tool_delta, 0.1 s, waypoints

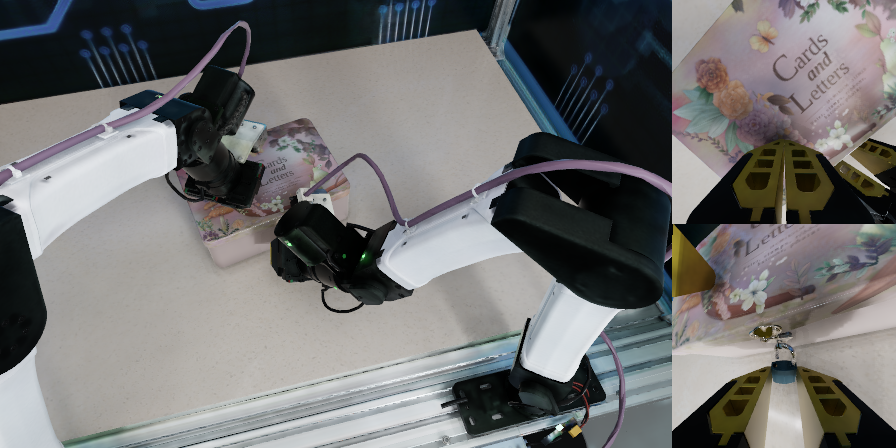R -74 664 381, -49 68 54, 87 38 31, 23. L -149 603 442, 10 95 30, 96 -1 -29, 0. Camera 702, 0 84 54, 100 0 0

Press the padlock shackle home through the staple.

R505508506486511470477 L495498502501496500500
